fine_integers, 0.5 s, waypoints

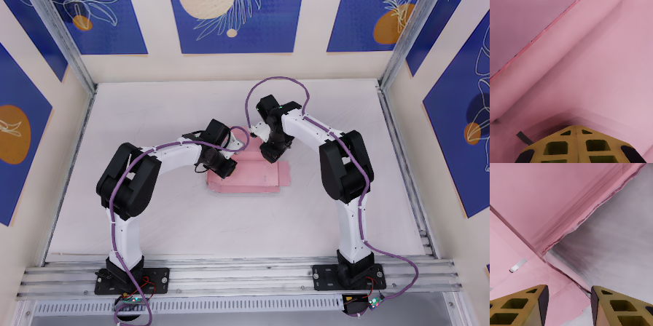R 396 -118 43, 14 2 -99, 76 -65 9, 32. L 352 36 15, 19 -37 -91, -69 -71 15, 0. Camera -179 -11 955, 51 -1 -86, -2 -100 0
39577,-11832,4288,28065,12969,2047,3248,35240,3576,1515,26249,-10243,4633,0

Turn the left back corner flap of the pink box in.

39089,-12181,3040,27988,12936,1568,3188,34502,4176,705,26526,-10142,4064,0
